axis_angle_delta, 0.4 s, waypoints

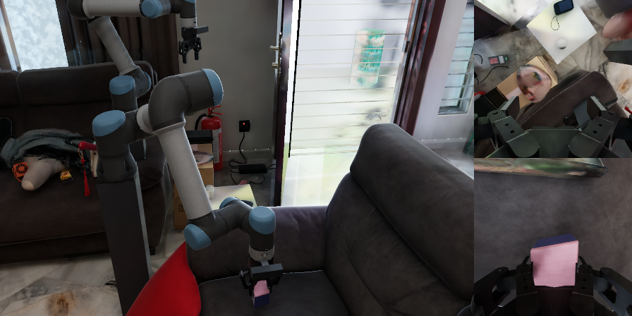R 461 -733 544, 0 0 -100, -100 -1 0, 42. L 336 245 1064, 1 -1 -100, -65 -76 0, 85. Camera 238 -1575 1467, 15 88 -46, 98 -17 0

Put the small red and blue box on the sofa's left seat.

right position: -0.3 -0.2 -0.6; rotation: 0.32 0.80 -0.50 0.5; gripper: 0.2
left position: 0.0 0.0 0.0
